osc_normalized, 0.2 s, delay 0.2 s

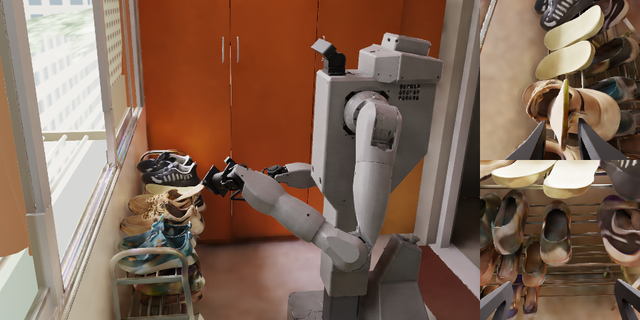R 444 -240 9, 93 0 -38, 0 -100 0, 89. L 560 24 166, 52 -74 -43, -67 -4 -74, 27. Base. Camera 574 1659 857, -8 -94 -34, -100 9 0

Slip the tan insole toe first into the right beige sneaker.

[0.000, 0.000, 0.000, 0.000, 0.000, 0.000, -0.98, -0.057, 0.068, 0.025, 0.002, 0.008, -0.006, -0.13, 0.000, 0.000, 0.000]
